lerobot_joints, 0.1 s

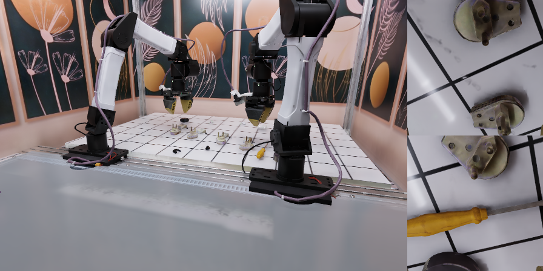R joints 27 85 63 -68 0 -49, 225 -197 112, 0 0 -100, 97 -25 0, 59. L joints -26 108 88 -71 0 -91, 314 151 112, -1 0 -100, 90 -44 -1, 60. Camera -599 -283 295, 91 32 -28, 33 -94 0
{"right_j1.pos": 27.0, "right_j2.pos": 85.0, "right_j3.pos": 63.4, "right_j4.pos": -67.9, "right_j5.pos": -0.2, "right_j6.pos": -49.4, "right_grip.pos": 63, "left_j1.pos": -25.8, "left_j2.pos": 107.6, "left_j3.pos": 87.9, "left_j4.pos": -70.5, "left_j5.pos": 0.5, "left_j6.pos": -90.6, "left_grip.pos": 65}

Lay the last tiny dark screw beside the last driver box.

{"done": true}
